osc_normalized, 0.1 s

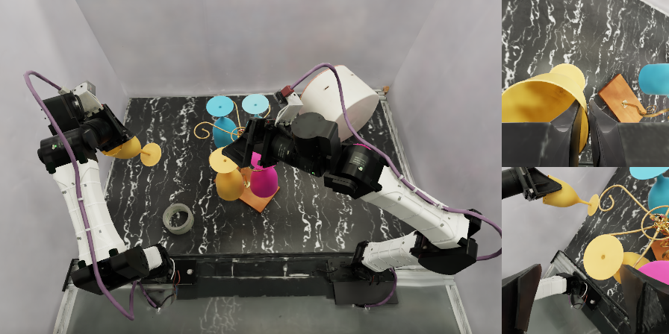R 186 41 426, 59 77 -24, 53 -60 -60, 87. L 289 351 350, 79 -5 -61, 22 -90 36, 6. Camera -185 8 959, 51 2 -86, -1 -100 -3

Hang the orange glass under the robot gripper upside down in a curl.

[0.007, -0.015, 0.013, 0.067, 0.036, -0.011, -0.99, 0.025, -0.033, 0.071, -0.042, -0.044, 0.003, 1.00]
